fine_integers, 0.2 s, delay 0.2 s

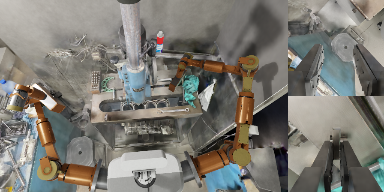R 551 -277 58, 10 -2 -99, 77 -63 9, 5. L 355 444 304, 27 1 -96, -68 -71 -20, 23. Camera -84 -1 1084, 49 -3 -87, -8 -100 -1
55138,-27679,5807,27838,13165,1334,457,35468,44364,30375,-27790,11445,-3706,2307

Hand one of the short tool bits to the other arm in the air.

53577,-28833,7656,27207,12588,2807,0,35465,44369,30372,-27793,11446,-3703,2284
